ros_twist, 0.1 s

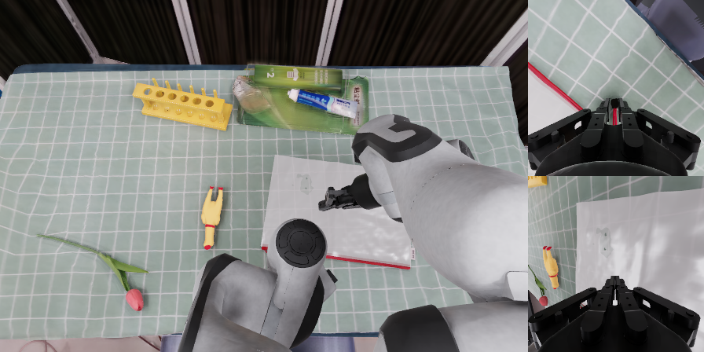R 492 -135 28, -5 59 -80, 7 -80 -59, 1. L 335 -46 22, 0 1 -100, -67 74 1, 13. Camera 236 -8 845, 36 3 -93, 7 -100 0

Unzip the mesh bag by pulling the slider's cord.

right_twist: {linear: {x: 0.004, y: -0.002, z: -0.001}, angular: {x: 0.00, y: 0.00, z: 0.00}}
right_gripper: {position: 0.000}
left_twist: {linear: {x: 0.085, y: 0.110, z: 0.004}, angular: {x: -0.02, y: -0.04, z: -0.74}}
left_gripper: {position: 0.000}
